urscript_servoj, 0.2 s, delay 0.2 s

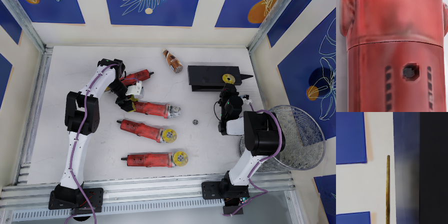R joints -4 112 34 70 10 92, 468 -368 114, 96 -24 -13, -13 4 -99, 1. L joints -16 148 126 -81 39 86, 399 80 33, -34 -54 -76, -94 20 28, 50. Camera -18 23 925, 39 -10 -91, -6 -99 9
servoj([-0.0703, 1.9550, 0.6010, 1.2204, 0.1759, 1.6063]) # right
rq_move(252) # right
servoj([-0.2812, 2.5796, 2.1940, -1.4103, 0.6801, 1.5050]) # left
rq_move(122) # left

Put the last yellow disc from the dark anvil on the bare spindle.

servoj([0.0650, 1.7915, 0.4192, 1.3258, -0.0713, 1.5587]) # right
rq_move(255) # right
rq_move(232) # left
